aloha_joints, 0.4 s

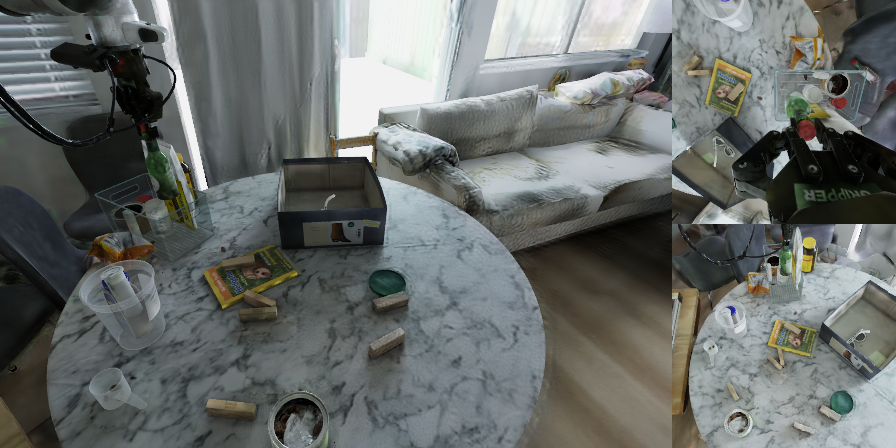R joints 17 11 4 -99 -2 111 17, 582 225 301, -1 -1 -100, -8 100 -1, 27. Camera 222 -526 570, 67 47 -58, 58 -82 1
[0.304, 0.194, 0.074, -1.724, -0.027, 1.939, 0.294, 0.32]

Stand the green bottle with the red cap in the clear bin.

[0.303, 0.252, 0.073, -1.860, -0.035, 2.139, 0.299, 0.01]
